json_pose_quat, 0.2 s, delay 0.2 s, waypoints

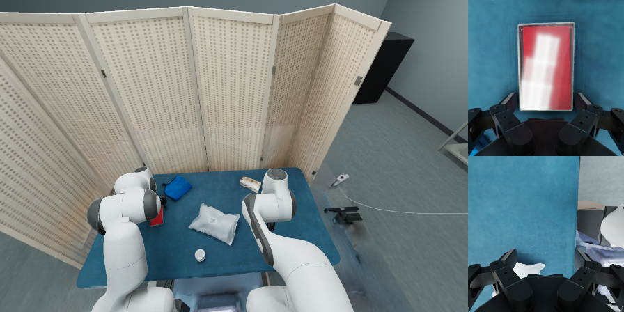R 323 -241 297, -4 -2 -100, -100 -4 4, 85. L 543 412 12, -21 -6 -98, -24 97 0, 85. Camera -83 -70 1144, 70 -2 -71, -2 -100 1
{"right": {"position": [0.323, -0.241, 0.297], "rotation": [0.023, 0.720, -0.694, -0.008], "gripper": 0.085}, "left": {"position": [0.543, 0.412, 0.012], "rotation": [0.111, 0.117, -0.987, 0.015], "gripper": 0.085}}

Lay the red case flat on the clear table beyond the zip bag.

{"left": {"rotation": [0.113, 0.122, -0.986, 0.016], "gripper": 0.041}}
